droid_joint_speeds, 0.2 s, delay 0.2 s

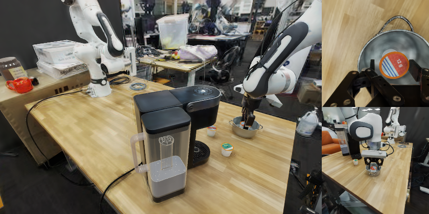R joints -4 32 -9 -128 15 160 -62, 514 -135 40, 0 0 -100, -58 81 0, 64. Camera 271 597 532, 68 -53 -50, -63 -78 -3

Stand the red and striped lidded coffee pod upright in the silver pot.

[0.09, -0.35, -0.13, -0.06, -0.16, -0.29, 0.11, 0.27]
